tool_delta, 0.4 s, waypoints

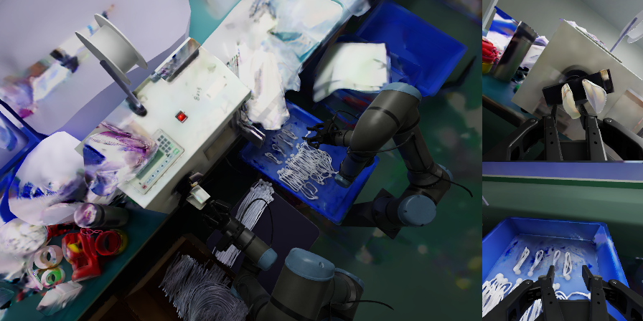R 331 1297 443, -68 64 35, 46 0 89, 53. L -138 1005 71, -77 -1 64, 52 -58 62, 40. Camera 1147, 0 97 23, 100 0 0

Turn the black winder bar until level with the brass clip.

R500500500500500500499 L510490500500500540499
